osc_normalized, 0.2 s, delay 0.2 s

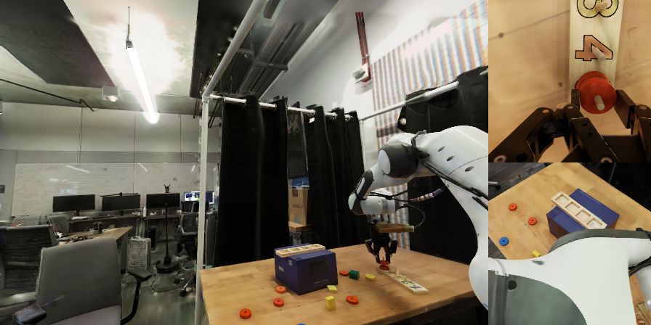R 546 -426 47, 0 0 -100, 44 90 0, 37. Camera -67 520 395, 90 -41 14, -41 -91 -4

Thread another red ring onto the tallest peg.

[0.000, -0.001, -0.002, 0.006, 0.006, 0.008, -0.28]
